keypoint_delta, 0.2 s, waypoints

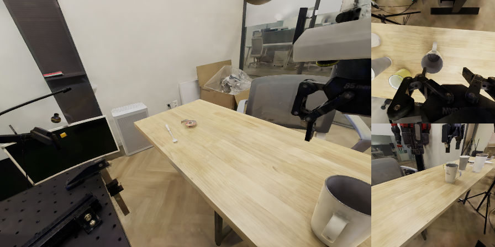R 234 171 189, 5 100 -6, -64 8 76, 88. Camera 385, -5 47 88, 100 10 0

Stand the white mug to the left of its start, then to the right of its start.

done
